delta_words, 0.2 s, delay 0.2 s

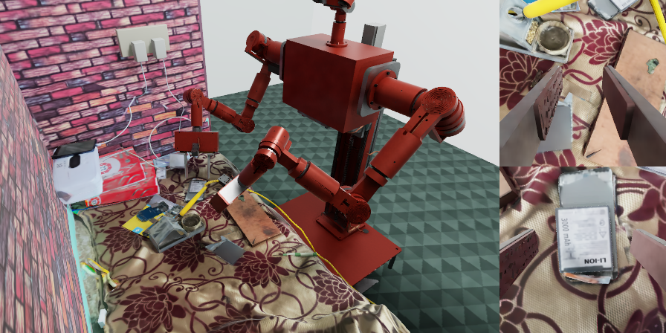R -204 731 1011, -2 91 -42, -100 0 4, 78. L -82 640 744, -39 81 44, 63 -12 77, 33. Camera 793, 0 56 83, 100 0 0

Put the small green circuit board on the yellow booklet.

R tipaway 0 open 1 L left 48 down 59 near 2 tipnear 2 ccw 1 close 2
